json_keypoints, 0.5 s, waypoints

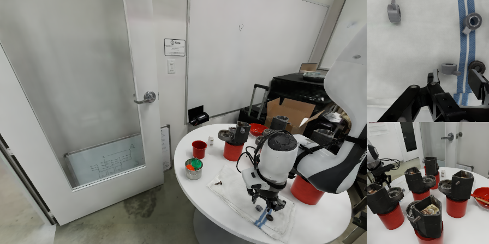R 444 240 44, 1 -18 -98, -99 -14 2, 40. Camera 333 716 607, 71 -53 -46, -59 -81 2
{"arm": {"points": [443.3, 261.5, 162.5, 474.2, 244.2, 44.0, 414.7, 235.7, 45.0]}}

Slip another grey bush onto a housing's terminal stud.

{"arm": {"points": [444.0, 263.2, 138.3, 475.4, 247.2, 19.7, 415.7, 238.9, 20.3]}}
